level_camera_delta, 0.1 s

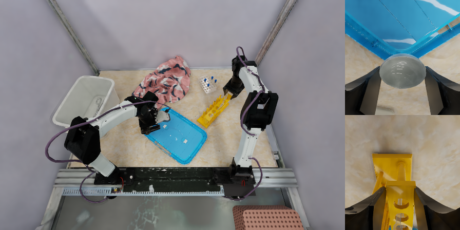R 315 765 552, 16 97 19, 71 1 -70, 38. L -166 788 357, 18 98 3, 20 -1 -98, 60. Camera 859, -3 87 48, 100 3 0

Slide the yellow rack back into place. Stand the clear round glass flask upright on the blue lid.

R503494503500500500462 L546493499501510498460
